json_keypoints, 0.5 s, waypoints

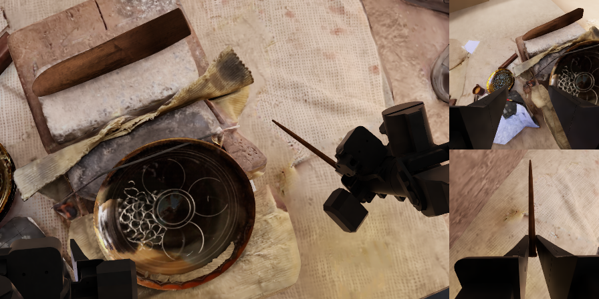R 296 -191 99, 45 31 -84, 51 -86 -4, 7. L 277 231 419, 76 -11 -65, -27 -95 -15, 56. Camera 93 97 1193, 27 -11 -96, -38 -92 0
{"right": {"points": [241.3, -227.9, 199.3, 288.8, -179.3, 99.5, 302.8, -202.8, 98.4]}, "left": {"points": [186.7, 244.5, 496.3, 267.2, 195.4, 412.9, 287.6, 267.4, 424.6]}}

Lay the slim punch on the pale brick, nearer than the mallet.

{"right": {"points": [253.8, -248.8, 403.3, 307.7, -216.6, 300.6, 319.1, -232.9, 303.4]}, "left": {"points": [186.8, 244.6, 496.3, 267.3, 195.6, 413.0, 287.7, 267.6, 424.8]}}
